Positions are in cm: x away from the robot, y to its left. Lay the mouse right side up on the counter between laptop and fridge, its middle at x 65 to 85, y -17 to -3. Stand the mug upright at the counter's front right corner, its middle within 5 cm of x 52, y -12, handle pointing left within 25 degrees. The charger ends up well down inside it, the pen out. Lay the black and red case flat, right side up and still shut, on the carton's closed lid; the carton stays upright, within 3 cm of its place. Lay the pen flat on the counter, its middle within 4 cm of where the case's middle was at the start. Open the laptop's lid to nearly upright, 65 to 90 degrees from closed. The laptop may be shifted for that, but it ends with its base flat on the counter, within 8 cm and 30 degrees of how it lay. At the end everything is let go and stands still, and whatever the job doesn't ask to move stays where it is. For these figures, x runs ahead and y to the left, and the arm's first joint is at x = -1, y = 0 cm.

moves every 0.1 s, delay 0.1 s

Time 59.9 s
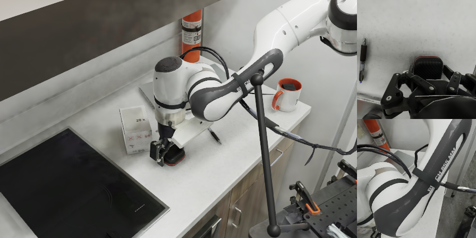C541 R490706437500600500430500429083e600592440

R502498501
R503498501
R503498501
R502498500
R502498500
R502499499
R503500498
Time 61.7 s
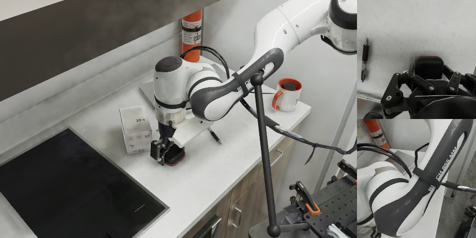C541 R490705438500600500429500429074e600591440

R500500500499500500460
R500500500500500500460
R500500500500500500460
hold
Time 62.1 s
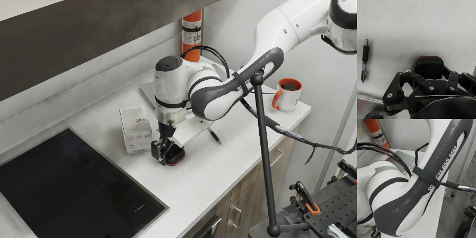C541 R490705438500600500429500430074e601590440

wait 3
R500488500
R500476500
R502456502499501500490
R506440504499502499490
R508431515497504497490
R509429524496505496490
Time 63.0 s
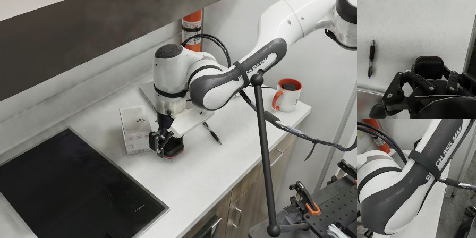C541 R490695438499600498426498432074e602587439

R495444529497506496490
R479460531498506497490
R466474527498505497490
R456487522499504497490
